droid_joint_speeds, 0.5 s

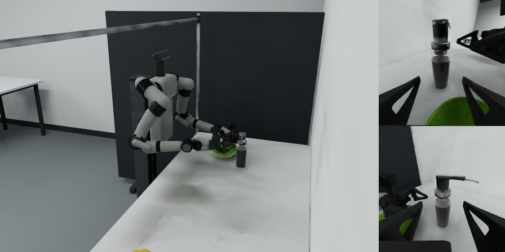R joints 30 29 -5 -135 12 5 -23, 493 -73 160, 79 61 0, 61 -79 0, 89. L joints 20 25 -7 -114 11 -3 -47, 504 39 101, 53 -84 -5, -85 -53 -1, 89. Torso joints 613. Base. Camera 893 -1788 898, -33 88 -34, 94 35 0

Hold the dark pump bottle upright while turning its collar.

[-0.01, 0.04, 0.00, 0.00, 0.03, -0.02, 0.03, 0.01, -0.03, -0.04, -0.03, 0.04, -0.03, 0.00, 0.01, 0.01, 0.000, 0.000, 0.000, 0.000]
